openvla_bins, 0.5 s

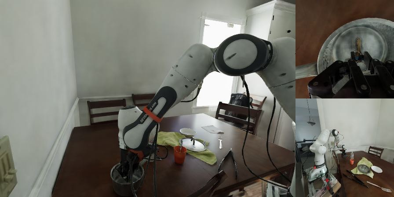R -90 375 681, -1 98 19, -70 13 -70, 21. Camera 556, 3 -98 -21

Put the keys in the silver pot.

128 132 128 128 128 128 1
